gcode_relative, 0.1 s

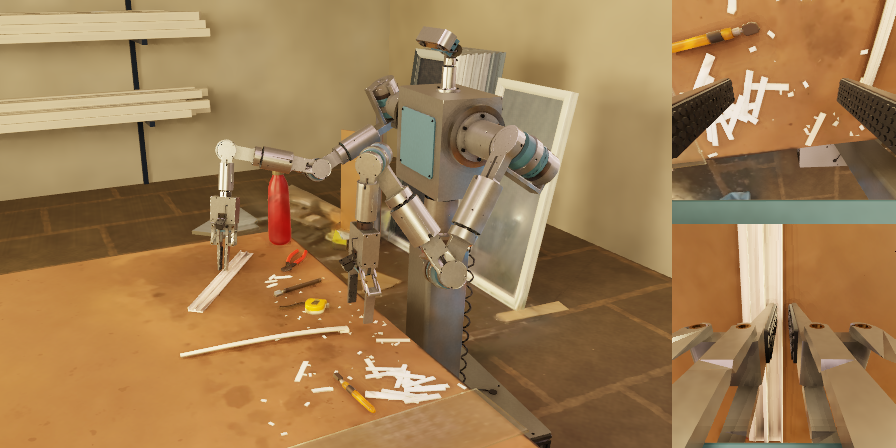R 618 -246 23, 13 20 -97, 85 -53 0, 11. L 421 393 134, 4 -3 -100, -1 -100 3, 92. Camera 947 1676 859, -32 -88 -34, -94 34 0

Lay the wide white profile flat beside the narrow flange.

T1 G91 G1 X0.0 Y0.0 Z0.0 A0.0 B0.0 C0.0 S10.5
